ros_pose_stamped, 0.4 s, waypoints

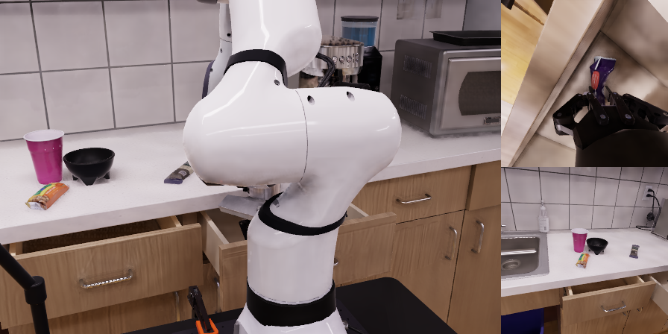R 456 -149 41, 0 -1 -100, 80 61 -1, 33. Camera -532 246 666, 88 -32 -35, -34 -94 0
pose: {position: {x: 0.4558, y: -0.1490, z: 0.0410}, orientation: {x: 0.444, y: 0.896, z: -0.004, w: 0.000}}
gripper: {position: 0.0332}

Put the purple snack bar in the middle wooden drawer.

pose: {position: {x: 0.4640, y: -0.1498, z: 0.0410}, orientation: {x: 0.444, y: 0.896, z: -0.002, w: 0.000}}
gripper: {position: 0.0601}
